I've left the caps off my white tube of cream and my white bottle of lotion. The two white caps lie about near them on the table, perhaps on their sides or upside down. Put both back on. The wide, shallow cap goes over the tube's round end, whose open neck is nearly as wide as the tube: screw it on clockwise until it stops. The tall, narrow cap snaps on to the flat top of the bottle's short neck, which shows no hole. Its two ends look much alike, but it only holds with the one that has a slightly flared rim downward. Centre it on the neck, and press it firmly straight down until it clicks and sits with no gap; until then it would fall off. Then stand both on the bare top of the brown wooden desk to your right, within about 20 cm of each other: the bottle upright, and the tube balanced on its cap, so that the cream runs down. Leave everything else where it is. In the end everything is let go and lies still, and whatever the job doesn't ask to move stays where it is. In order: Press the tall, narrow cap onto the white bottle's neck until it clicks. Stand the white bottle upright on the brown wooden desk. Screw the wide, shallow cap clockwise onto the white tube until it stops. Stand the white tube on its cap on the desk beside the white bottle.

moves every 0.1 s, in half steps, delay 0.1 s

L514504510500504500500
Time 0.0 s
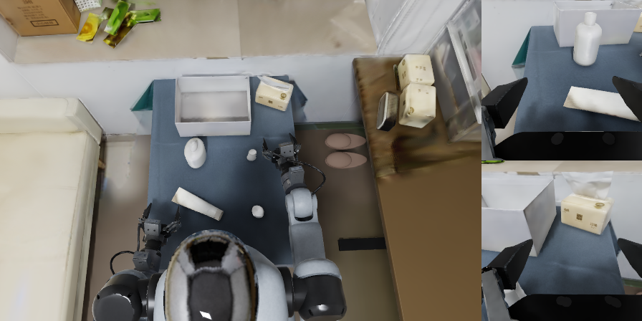C569 R530785381481529594598500520099e553775222 L429787317513531594599497487099e414732164

L528506520500508500500
L561512540502518499487e446554542
L586518555501526497487e435578561
L597522564502528499480
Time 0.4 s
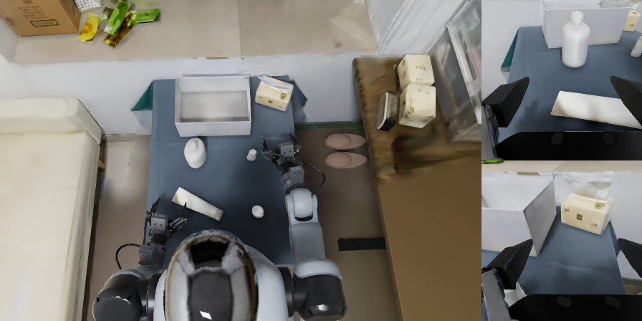C569 R530785381481529594598500520099e553775222 L442790326526531591596496473086e408743173

L602522568502528499486
L604522567500530500481
L602520568498532501487
L602520568498530504491
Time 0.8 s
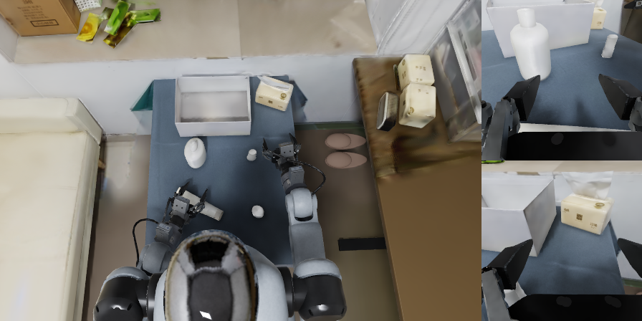C569 R530785381481529594598500520099e553775222 L464795340546532583588496453065e404761192

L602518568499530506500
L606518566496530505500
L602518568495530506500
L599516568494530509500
